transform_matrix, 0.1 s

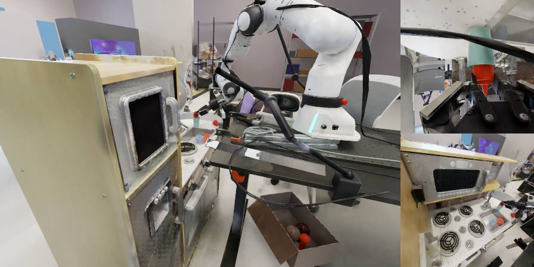R 638 -276 90, 79 36 -50, -39 92 4, 32. Camera 148 819 469, 35 -85 -40, -92 -39 0
matrix: -0.470 -0.392 0.791 0.638 -0.164 0.919 0.358 -0.276 -0.868 0.039 -0.496 0.090; gripper: 0.032

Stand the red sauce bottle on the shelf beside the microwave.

matrix: -0.482 -0.383 0.788 0.638 -0.169 0.923 0.345 -0.279 -0.859 0.033 -0.510 0.087; gripper: 0.000
